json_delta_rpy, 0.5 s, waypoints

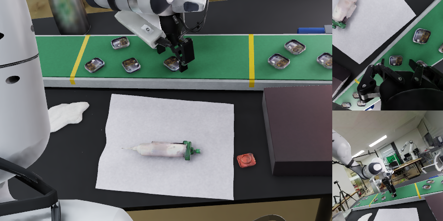R 607 -77 63, -1 1 -100, 73 68 0, 87. Camera -123 -204 748, 63 14 -76, 9 -99 -11

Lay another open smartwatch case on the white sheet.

{"arm": {"position": {"x": -1.6, "y": -0.1, "z": -0.5}, "rotation": {"roll": -0.2, "pitch": 0.0, "yaw": -0.2}, "grip": 0.50}}
